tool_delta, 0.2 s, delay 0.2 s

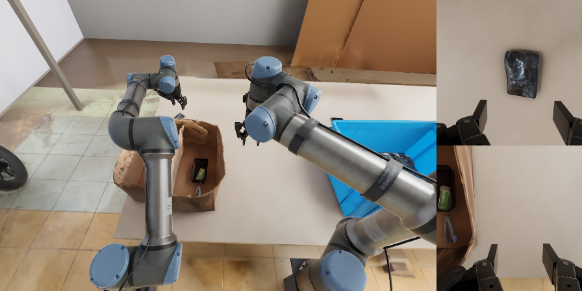R 141 588 522, 0 100 0, 100 0 -2, 48. L -222 815 1009, 6 99 9, -84 0 54, 68. Camera 917, 2 76 65, 100 -3 0

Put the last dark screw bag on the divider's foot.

R500500500500500500499 L493505533500500500500
